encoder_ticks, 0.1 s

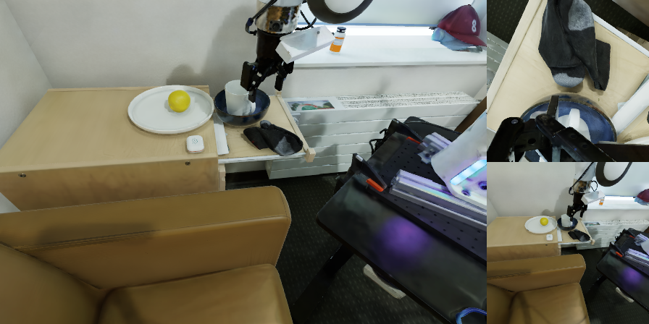R joints 4 13 17 -140 -20 153 43, 455 189 164, 5 -5 -100, 10 99 -5, 84. Camera 110 626 487, 47 -51 -72, -69 -72 6
2097,2196,2247,459,1823,3786,2537,84

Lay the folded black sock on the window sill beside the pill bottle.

2124,2256,2219,497,1768,3807,2596,84
